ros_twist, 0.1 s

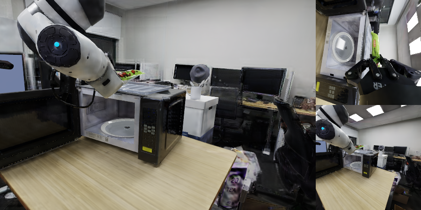R 555 -83 314, 79 57 -23, 19 13 97, 28. Camera 144 -597 373, 78 57 -24, 60 -80 6

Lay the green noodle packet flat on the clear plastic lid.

twist: {linear: {x: 0.009, y: 0.005, z: -0.005}, angular: {x: 0.00, y: 0.00, z: 0.00}}
gripper: {position: 0.000}
